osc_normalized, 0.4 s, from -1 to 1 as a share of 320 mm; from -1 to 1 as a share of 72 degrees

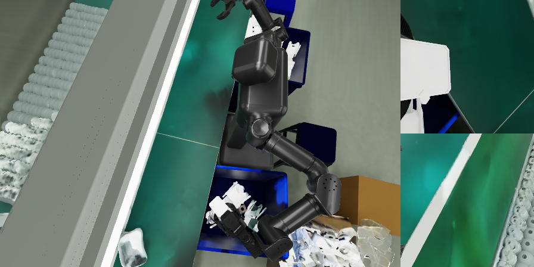R 266 -556 614, 73 36 -58, 46 -89 2, 94. L 101 558 563, 43 -42 -80, -66 -75 4, 63. Camera 208 513 1602, 4 -29 -96, -99 -12 0

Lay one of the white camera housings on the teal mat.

[0.000, 0.000, 0.000, 0.000, 0.000, 0.000, -1.00, 0.002, -0.046, 0.110, 0.004, -0.015, -0.047, 0.54]
